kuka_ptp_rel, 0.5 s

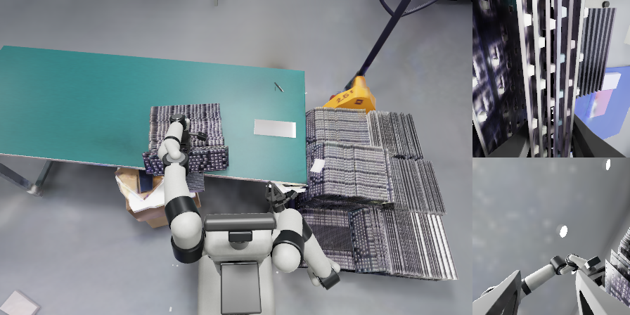R joints 40 48 -10 -114 106 2 -75, 319 -171 108, 70 30 64, 59 26 -76, 44. L joints -70 11 -78 -23 7 3 -93, 489 237 121, -46 -2 -89, -89 -4 46, 26. Camera -192 25 1299, 48 -3 -87, -3 -100 1

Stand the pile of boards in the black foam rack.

R: GRIP(45.0)
L: PTP_REL {A1 0.14, A2 -0.26, A3 0.30, A4 0.41, A5 -0.31, A6 -0.09, A7 -0.04}
L: GRIP(0.0)
